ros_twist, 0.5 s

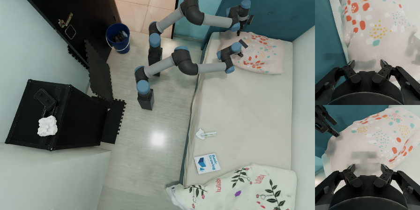R 817 315 620, 41 46 -79, 75 -66 0, 85. L 825 545 630, 36 -11 -93, -31 -95 0, 85. Camera 221 -673 1881, -5 23 -97, 98 21 0

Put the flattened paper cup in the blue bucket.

right_twist: {linear: {x: 0.000, y: 0.000, z: -0.001}, angular: {x: 0.00, y: 0.00, z: 0.00}}
right_gripper: {position: 0.085}
left_twist: {linear: {x: 0.000, y: -0.001, z: 0.000}, angular: {x: 0.00, y: 0.00, z: 0.00}}
left_gripper: {position: 0.085}
